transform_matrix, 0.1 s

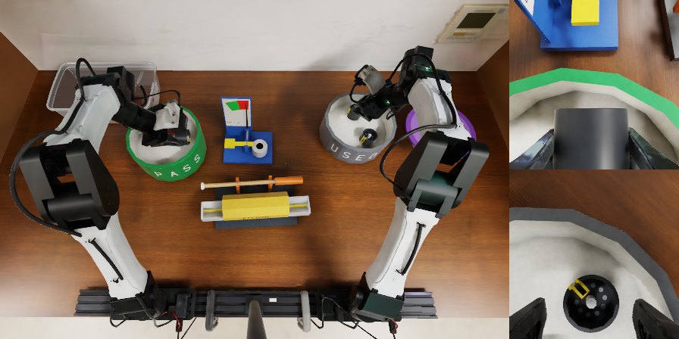R 549 -314 101, 41 32 -85, 70 -72 6, 58. L 422 215 121, 6 -58 -81, -100 -1 -8, 43. Camera 43 1 785, 39 1 -92, 1 -100 0
right matrix: 0.590 0.695 0.411 0.549 0.618 -0.716 0.324 -0.314 0.519 0.063 -0.852 0.101; gripper: 0.058
left matrix: -0.039 -0.997 0.064 0.422 -0.811 -0.005 -0.585 0.215 0.583 -0.075 -0.809 0.121; gripper: 0.043

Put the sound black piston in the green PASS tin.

right matrix: 0.586 0.698 0.412 0.550 0.613 -0.714 0.337 -0.313 0.530 0.055 -0.846 0.102; gripper: 0.059
left matrix: -0.009 -1.000 0.021 0.415 -0.822 -0.005 -0.570 0.222 0.570 -0.022 -0.821 0.099; gripper: 0.032
